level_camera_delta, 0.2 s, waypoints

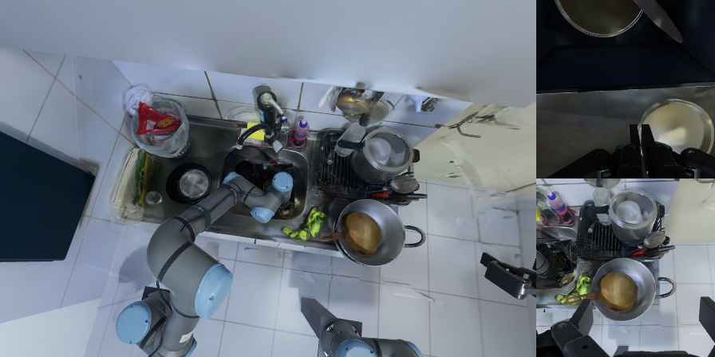R 437 508 1, 5 87 49, 99 1 -12, 88. L 52 1232 224, 0 99 -16, 100 0 -2, 5. Camera 1312, 0 96 29, 100 0 0

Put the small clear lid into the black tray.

R500500500500500500501 L478470515511500498495
